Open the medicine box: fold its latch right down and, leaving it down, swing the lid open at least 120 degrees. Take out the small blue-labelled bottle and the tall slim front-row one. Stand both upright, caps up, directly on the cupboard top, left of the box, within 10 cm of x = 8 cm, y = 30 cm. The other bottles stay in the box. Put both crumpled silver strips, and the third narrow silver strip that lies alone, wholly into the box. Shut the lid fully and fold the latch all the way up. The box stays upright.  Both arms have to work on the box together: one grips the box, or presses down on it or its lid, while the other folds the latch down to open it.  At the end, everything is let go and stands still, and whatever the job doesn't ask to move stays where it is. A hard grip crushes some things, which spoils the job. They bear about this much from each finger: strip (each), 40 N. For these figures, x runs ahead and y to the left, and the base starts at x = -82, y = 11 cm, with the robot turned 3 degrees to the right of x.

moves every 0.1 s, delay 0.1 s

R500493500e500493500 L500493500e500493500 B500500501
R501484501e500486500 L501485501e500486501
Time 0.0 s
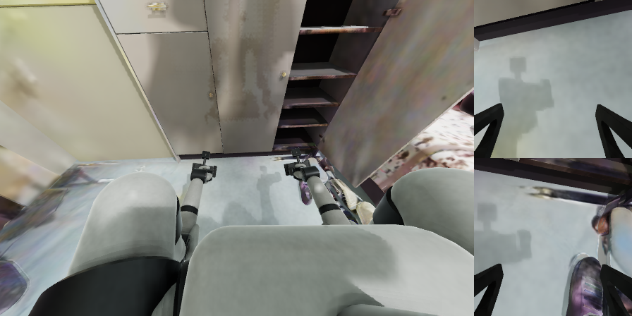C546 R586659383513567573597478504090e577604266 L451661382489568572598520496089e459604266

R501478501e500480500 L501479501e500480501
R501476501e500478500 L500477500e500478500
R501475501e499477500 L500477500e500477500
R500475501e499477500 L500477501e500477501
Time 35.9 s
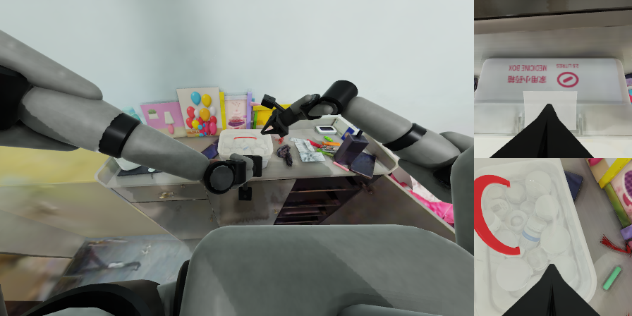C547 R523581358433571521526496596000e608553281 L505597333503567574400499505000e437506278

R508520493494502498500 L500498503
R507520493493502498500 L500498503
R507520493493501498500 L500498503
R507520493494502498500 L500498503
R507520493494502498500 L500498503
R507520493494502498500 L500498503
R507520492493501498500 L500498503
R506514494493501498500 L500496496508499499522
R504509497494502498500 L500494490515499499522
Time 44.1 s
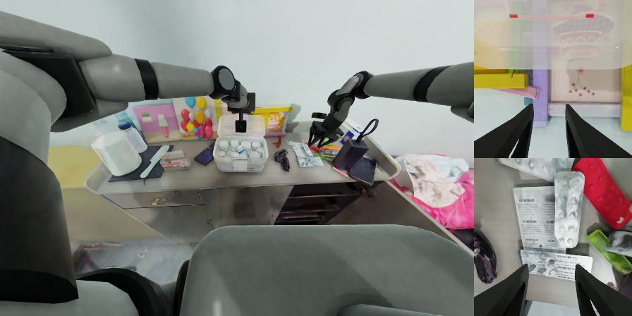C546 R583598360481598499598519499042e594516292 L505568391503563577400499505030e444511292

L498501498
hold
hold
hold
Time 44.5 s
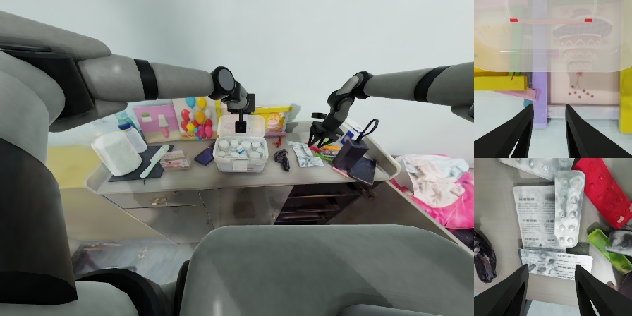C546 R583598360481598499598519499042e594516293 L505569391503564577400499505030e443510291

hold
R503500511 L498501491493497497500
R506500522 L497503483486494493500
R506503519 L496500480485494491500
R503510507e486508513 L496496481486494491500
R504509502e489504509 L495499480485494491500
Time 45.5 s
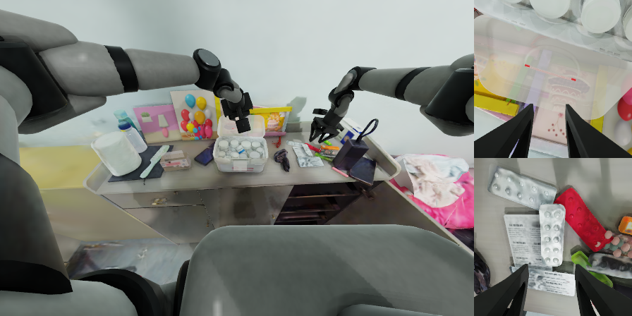C546 R587598368481598501598519499042e589520298 L502572375511588547404521483030e439509287

R500502498 L496500480485494491500
R500502498 L496504479485494491500
Re493497502 L494506480485493491500
Re493496502 L494509479486494493500
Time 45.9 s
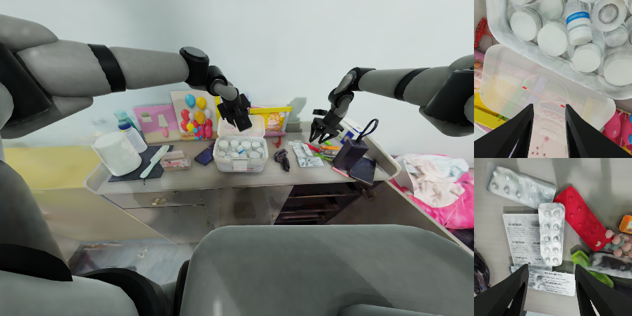C546 R587599367480598499598520499042e589520298 L502573365520594529409528469030e436509285

R500498502 L495512478487495494500
R499495505 L495518477489495496500
R501498501 L495524477490496497500
L496521483493497498500
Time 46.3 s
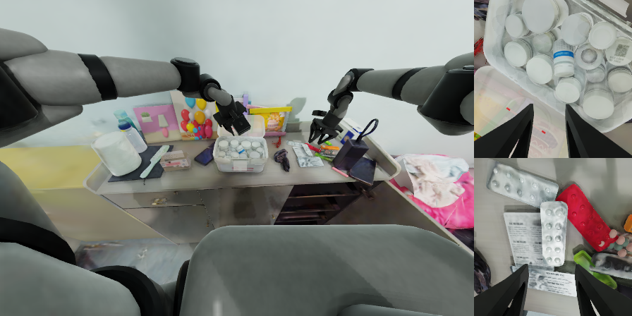C546 R587599367480598499598520499042e587520299 L500578357526596515414529458030e433510282

L497514489495497499500
L499506495
L501502498
hold
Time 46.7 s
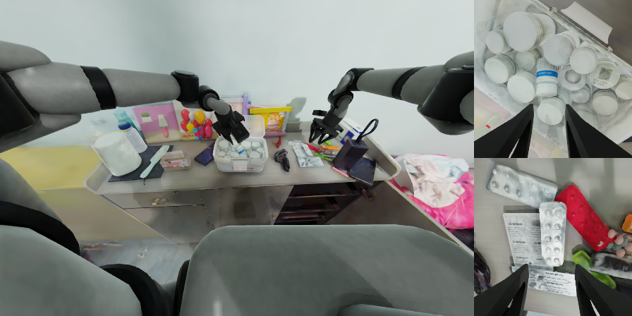C546 R587599367480598499598520499042e587520299 L499584353526596510416527453030e432511282

hold
R498511500501500500500 L503510502500501499500
R496523500503501500500 L506519505
R494528498503501500500 L508524507500501498500
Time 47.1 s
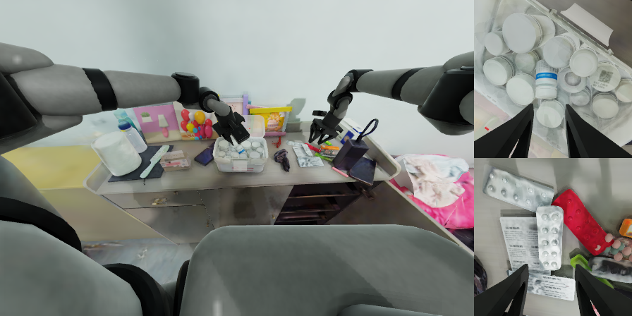C546 R587601369481598502598519499042e587520299 L499586353527596509416528453030e432512282

R495530495502500500500 L508524507
R499521496 L505516505
R499512496 L504510503
R499507499 L503506502
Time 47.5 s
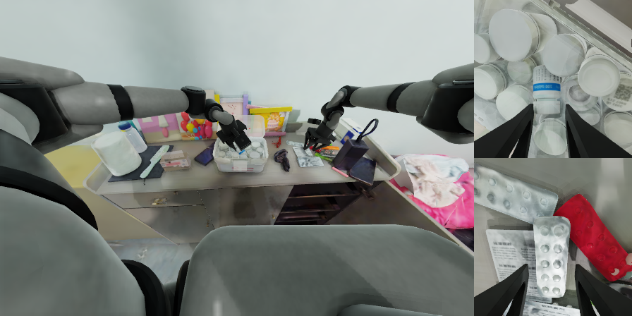C546 R585610368481598505598519500042e589523298 L502593354528596508416528454030e433517286

R498508499 L503507503
R498507498 L502505502
R499504498 L501502502
R499502499 L500500503
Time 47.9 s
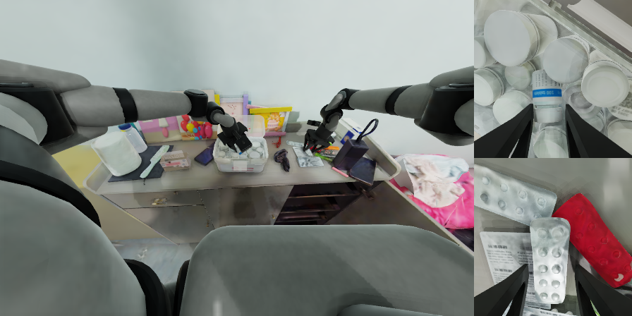C546 R585612368481598505598519500042e589524298 L502596354528596508416528454030e434518287

R499501499 L500499503
R499501499 L500499503
L501499503
R500501499 L501499502
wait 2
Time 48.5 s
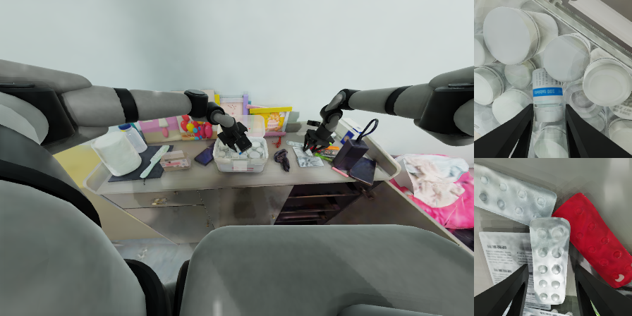C546 R585612368481598505598519500042e589524298 L502596355528596508416529454030e434518287

hold
R500501499500500500495 L500499500500500500495
R500500499500500500495 L500499500500500500495
R500500499500500500492 L500499500500500500492
R500500499500500500492 L500499500500500500492
R499500500500500500492 L500499500500500500495
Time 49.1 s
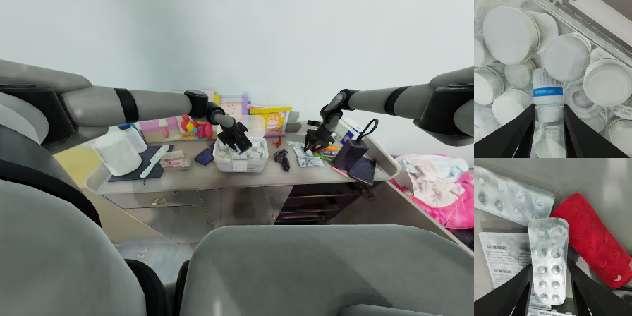C546 R585612368482598505598519499033e589524298 L502596355528596509416529454027e434518287

R499500500500500500492 L500499500500500500495
R501500499500500500492 L500499500500500500506
R501500499499500500492
R499500500499500500495
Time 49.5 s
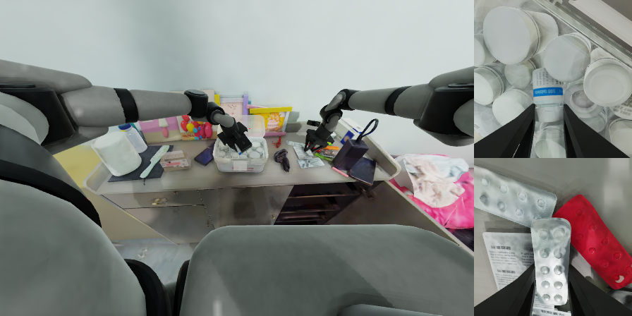C546 R585612368481598505598519499028e589524298 L502596355528596509416529454026e434518287

R499499499500500500506
R500491499 L498491502
R501482498 L496483504
R498467497 L496466504
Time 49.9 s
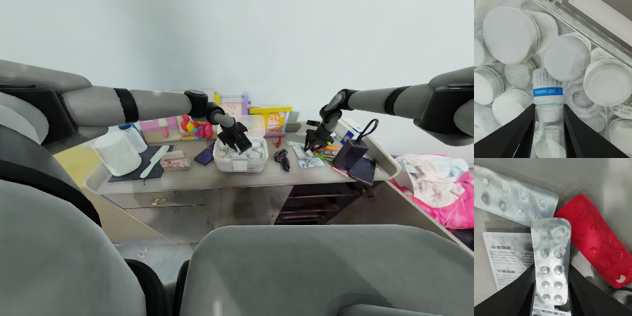C546 R584612368481598504598519500028e590523298 L502595355528596508416529454026e434517287

R498454497 L497452502
R493455497503493499500 L492451499502499502500
R488465495503485498500 L487460495503499503500
R481475492502481498500 L474477487507498508500
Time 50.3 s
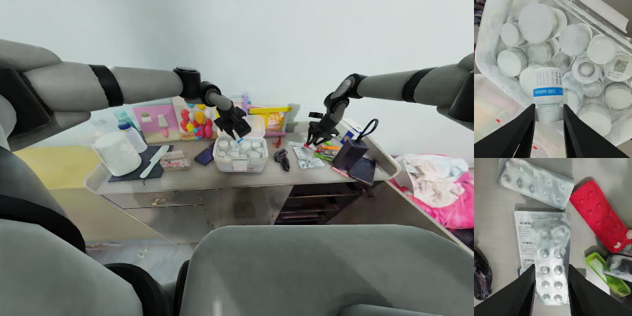C546 R582599365482598504598518506028e591516294 L500580356527596511416529454026e433511283

R479478492503481498500 L463488483510497513500
R479478493504481498500 L455495482512497515500
R480478494504482498500 L454494485514496514500
R480480493503482498500 L454495483514496514500
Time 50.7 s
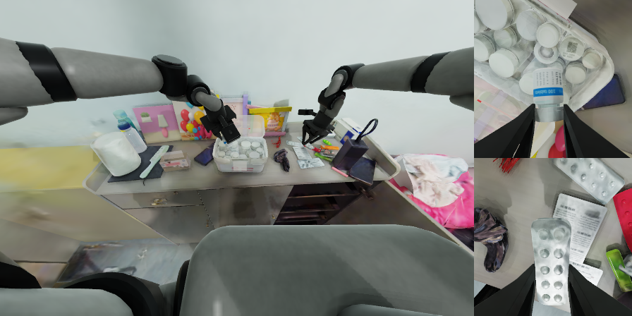C546 R573594360484599501593515533028e593511291 L486576350510597524413520455026e428504270

R479480493503481498500 L456495481513496513500
R479480493503481498500 L456494482513496513500
R479480493503481498500 L456494482513496513500
R478480493504481498500 L456494482513496513500
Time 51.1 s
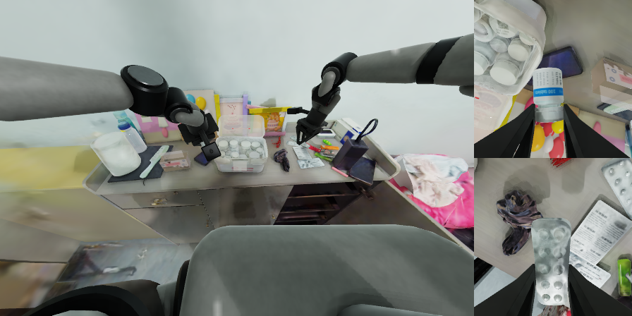C546 R564589356486599499581512557028e592507288 L468576342490591541412511454026e425501252

R478480493504481498500 L456494482514496513500
R478480494504481498500 L459497483514497513500
R477481494503481498500 L461499483513497513500
R472482494503481498500 L469508486511497510500
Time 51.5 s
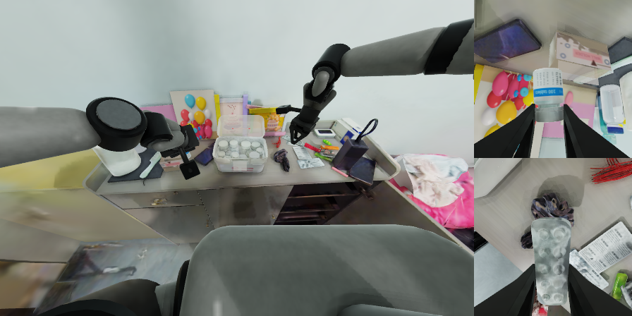C546 R556585353489599499563508577028e591502286 L451576335471578556412502452026e424502236

R470483493503481498500 L475516489509497507500
R463485493503479498500 L487531493504499503500
R462487494503480498500 L495542495
R454491494503480498500 L499547497
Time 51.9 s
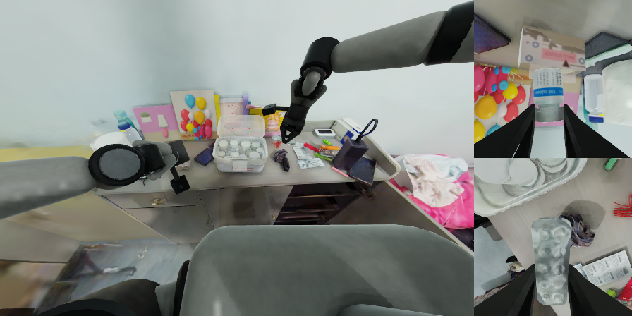C546 R544581350491600499540504591028e587498285 L442584332463568563414499450026e423504232

R449494494502480497500 L501546497
R446499494501479497500 L503534499
R447501495501479498500e476504517 L503525498
R464509498501488499500e485510516 L502516498
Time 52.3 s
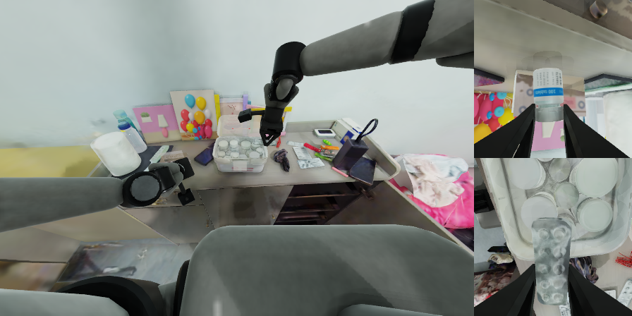C546 R525581347495600499514502599028e579498290 L442601331463569562414499450026e421507245

R479517498501496500500 L501511499e495509507
R494523499 L501506499e495508501
R499521500 L498504496
R500514501 L497504493497498501500
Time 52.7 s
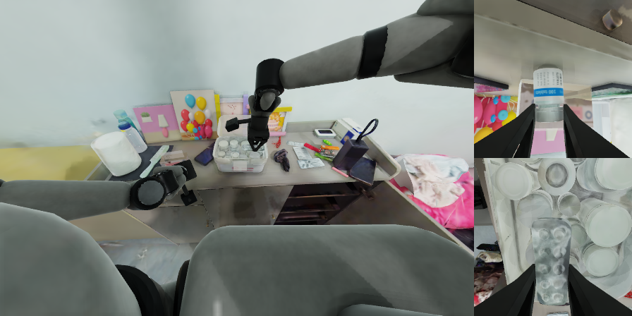C546 R517588347495600500505500600028e575502295 L443603333464567565413501451026e420510248

R500510501 L498502495
R500502503 L498502496
R500498503 L498502496
R501496504 L499502497
